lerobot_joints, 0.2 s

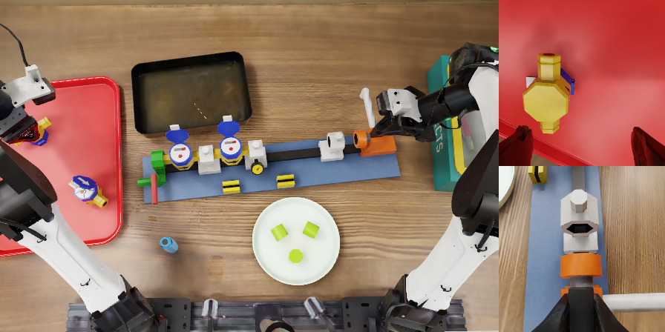R joints -16 120 94 -80 -38 -114, 360 -239 117, -4 65 -76, 100 7 1, 15. L joints 33 133 124 -81 2 83, 374 493 116, 3 -3 -100, -74 -68 0, 64. Camera 24 35 906, 31 0 -95, -1 -100 0
{"right_j1.pos": -15.7, "right_j2.pos": 119.9, "right_j3.pos": 94.5, "right_j4.pos": -79.5, "right_j5.pos": -37.5, "right_j6.pos": -113.6, "right_grip.pos": 16, "left_j1.pos": 33.1, "left_j2.pos": 132.6, "left_j3.pos": 123.6, "left_j4.pos": -81.3, "left_j5.pos": 2.0, "left_j6.pos": 83.0, "left_grip.pos": 68}

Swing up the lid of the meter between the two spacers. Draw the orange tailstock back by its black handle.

{"right_j1.pos": -16.1, "right_j2.pos": 120.2, "right_j3.pos": 95.0, "right_j4.pos": -79.7, "right_j5.pos": -37.0, "right_j6.pos": -112.6, "right_grip.pos": 0, "left_j1.pos": 33.3, "left_j2.pos": 138.0, "left_j3.pos": 132.0, "left_j4.pos": -83.3, "left_j5.pos": 0.5, "left_j6.pos": 86.2, "left_grip.pos": 68}
